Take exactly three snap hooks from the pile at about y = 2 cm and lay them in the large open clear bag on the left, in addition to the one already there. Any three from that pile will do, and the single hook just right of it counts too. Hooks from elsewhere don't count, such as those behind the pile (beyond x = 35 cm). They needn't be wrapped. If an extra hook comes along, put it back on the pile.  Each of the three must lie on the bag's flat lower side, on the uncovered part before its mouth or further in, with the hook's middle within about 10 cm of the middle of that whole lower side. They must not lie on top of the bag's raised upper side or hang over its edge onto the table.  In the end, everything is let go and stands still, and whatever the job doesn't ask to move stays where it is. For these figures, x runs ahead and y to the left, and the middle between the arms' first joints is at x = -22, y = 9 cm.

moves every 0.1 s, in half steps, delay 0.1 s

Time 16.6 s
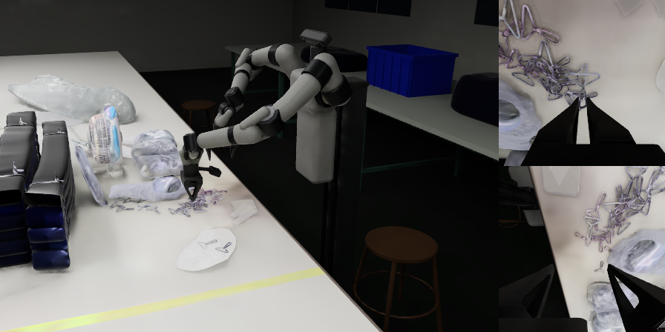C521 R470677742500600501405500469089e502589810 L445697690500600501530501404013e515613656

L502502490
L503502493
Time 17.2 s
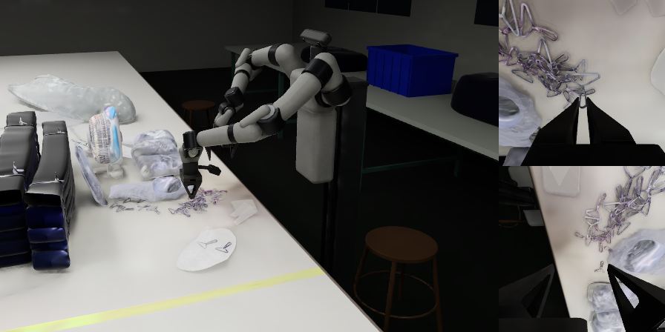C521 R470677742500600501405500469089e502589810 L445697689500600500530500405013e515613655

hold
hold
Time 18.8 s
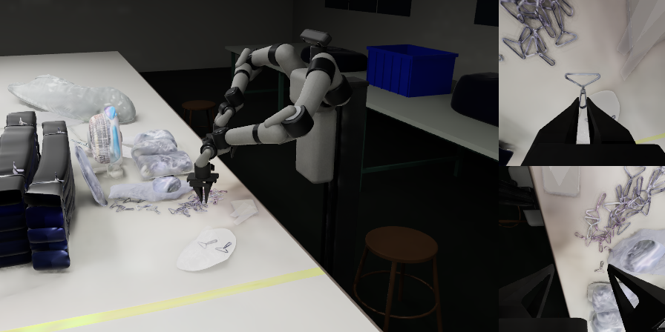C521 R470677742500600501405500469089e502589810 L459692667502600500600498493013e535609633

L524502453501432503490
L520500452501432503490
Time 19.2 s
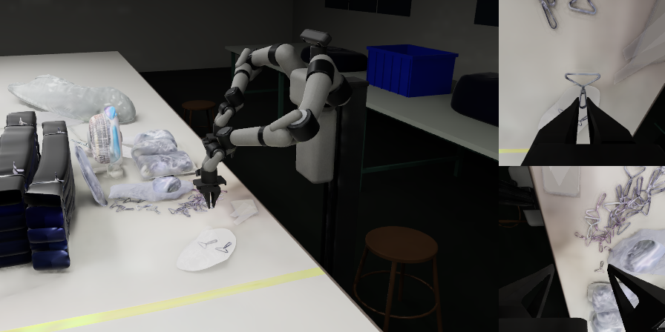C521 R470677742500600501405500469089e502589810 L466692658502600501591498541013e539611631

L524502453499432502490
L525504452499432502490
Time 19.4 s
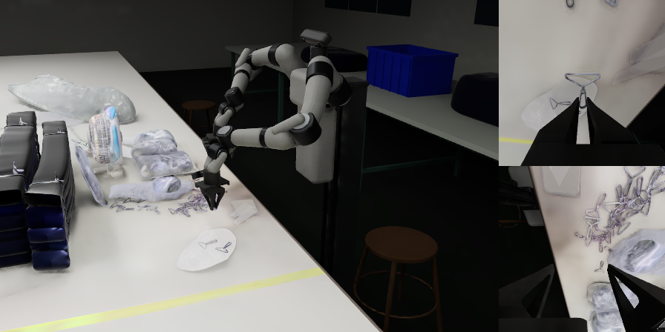C521 R470677742500600501405500469089e502589810 L468692653502600501578498562013e541614630

L528506453499432502490
L527508457500436500490
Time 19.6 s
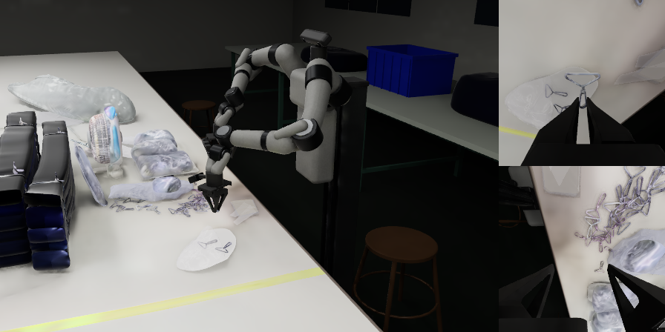C521 R470677742500600501405500469089e502589810 L471691647501600501555499583013e543620630

L527510461500440500490
L519500462497450501490
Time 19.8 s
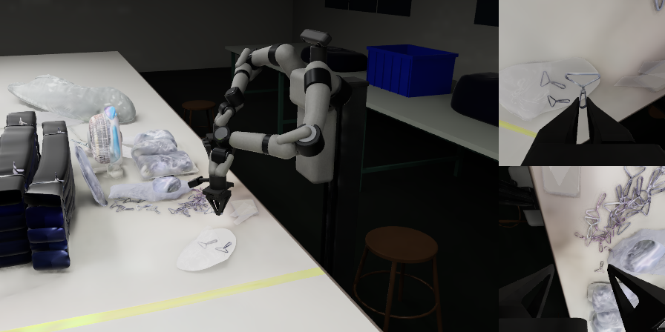C521 R470677742500600501405500469089e502589810 L475694646502600503543497590013e544622629

L510490457497452503490
L508494467497466501490
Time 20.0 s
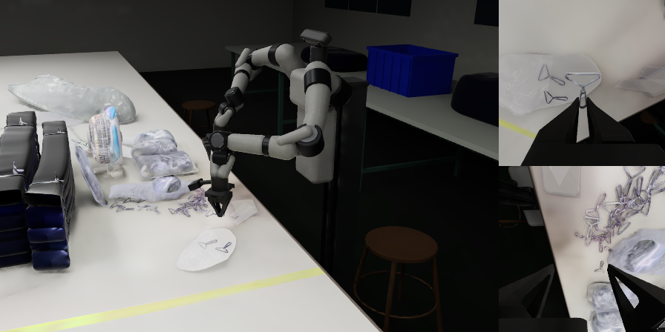C521 R470677742500600501405500469089e502589810 L474692643500600502531498595013e544623629

L508502479496482499490
L504504489496494499490
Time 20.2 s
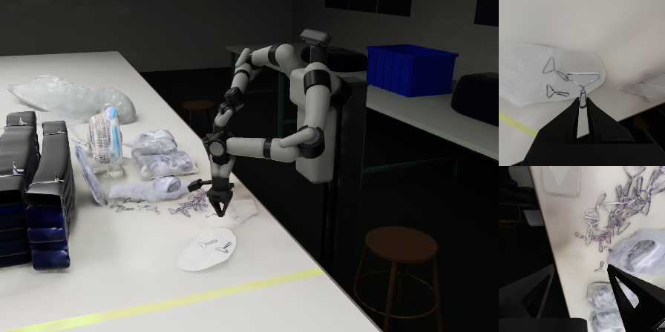C521 R470677742500600501405500469089e502589810 L476692641500600502523498597013e545624629

L498500493
L498500493
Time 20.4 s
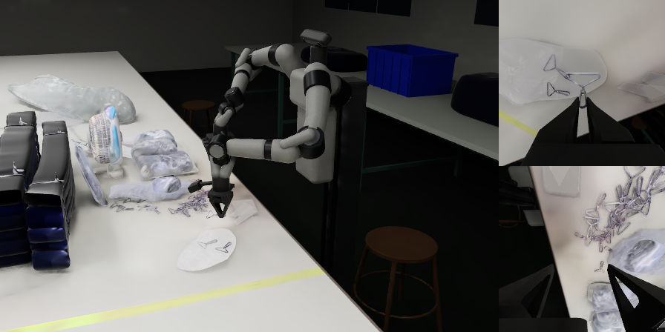C521 R470677742500600501405500469089e502589810 L476692641501600502523498597013e545624629

L498500493
L498500493
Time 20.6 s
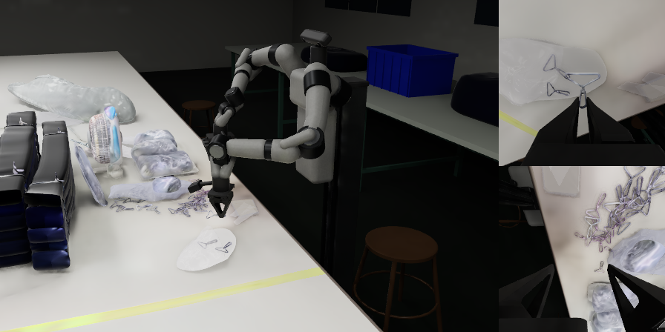C521 R470677742500600501405500469089e502589810 L476692641500600501523499597013e545624629

L500500496
hold
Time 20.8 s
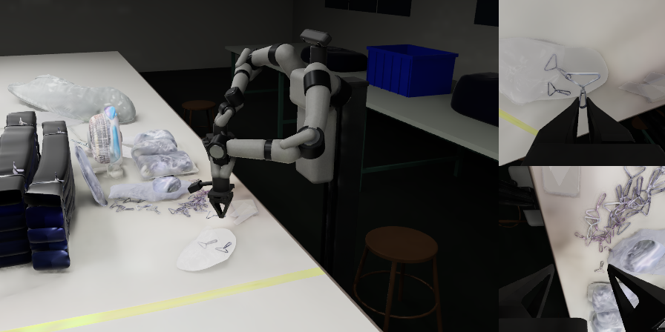C521 R470677742500600501405500469089e502589810 L476692640501600501523499597013e545624629

hold
hold
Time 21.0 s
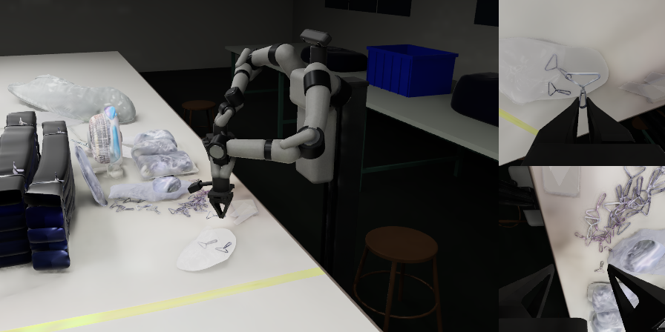C521 R470677742500600501405500469089e502589810 L476692640501600500523500597013e545624629

L500516500500498500490
L502532501
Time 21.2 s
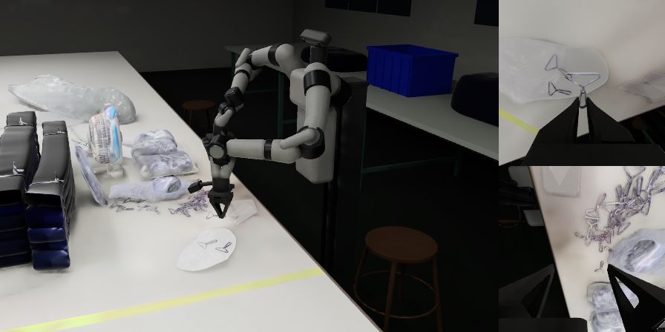C521 R470677742500600501405500469089e502589810 L476693640501600500522499597013e545624629

L506556502502496501490
L509574510504496501490e496500505
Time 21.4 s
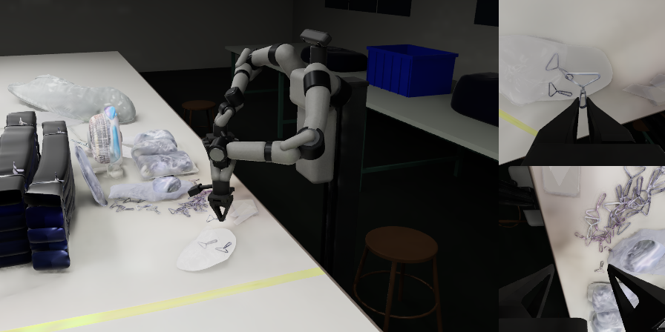C521 R470677742500600501405500469089e502589810 L476698639500600499521501598013e545625630

L503566503e487490506
L495544490
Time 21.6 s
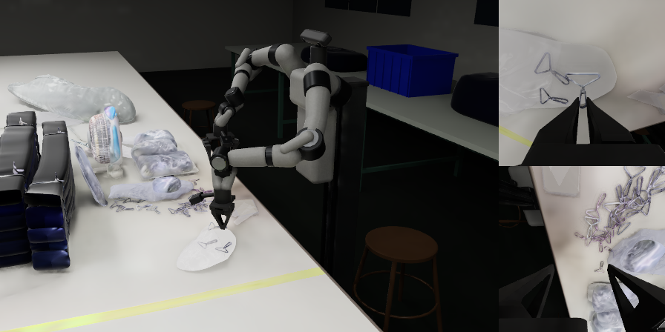C521 R470677742500600501405500469089e502589810 L479708641502600501520498598013e545625630

L477516481
L481512495
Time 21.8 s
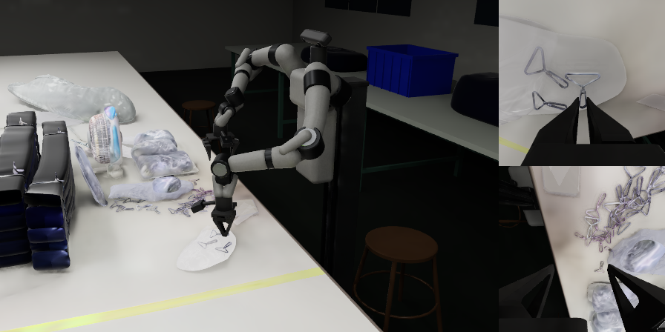C521 R470677742500600501405500469089e502589810 L476709637501600500519500598013e544625631

L493510506503502499514
L495504507502500501512e490490503
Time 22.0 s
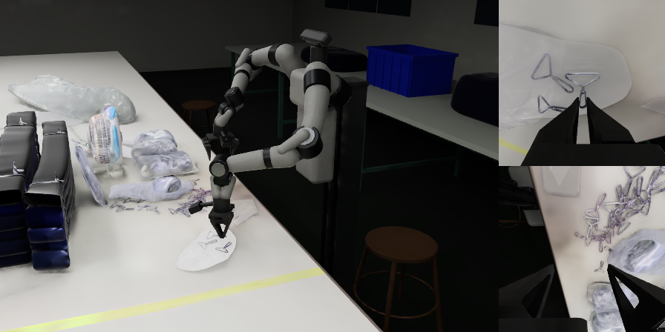C521 R470677742500600501405500469089e502589810 L476710637501600500519500598013e543624631

L496498505502500501511
L494496500
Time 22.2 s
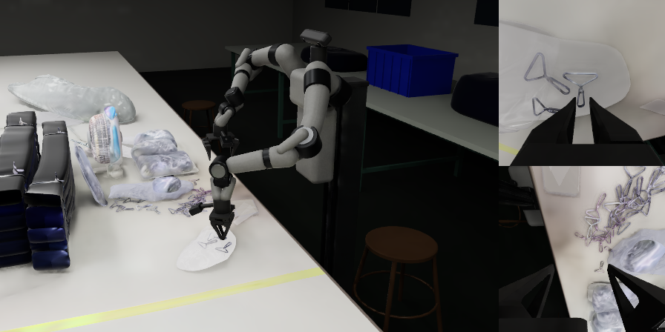C521 R470677742500600501405500469089e502589810 L476711639501600501519498598023e542624631

L495496496
hold
